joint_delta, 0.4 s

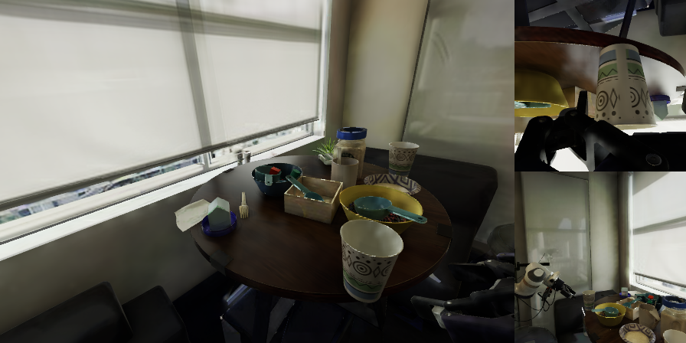R joints -6 -52 61 -160 -5 153 72, 367 264 94, 74 -19 -64, 26 97 1, 88. Camera 373 545 350, 69 -62 -38, -69 -72 -8

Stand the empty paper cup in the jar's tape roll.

R346559559527466599488500
